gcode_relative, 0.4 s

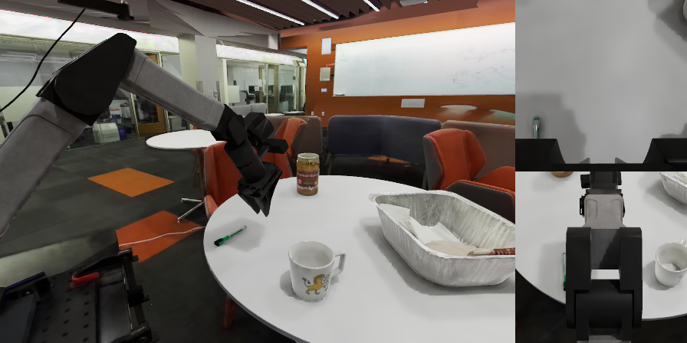R 523 92 117, 52 7 -85, 25 -97 7, 28. Camera 204 -413 419, 50 81 -31, 84 -53 -3

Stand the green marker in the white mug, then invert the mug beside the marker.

G91 G1 X2.6 Y49.0 Z-24.9 A0.8 B3.1 C1.8 S29.2
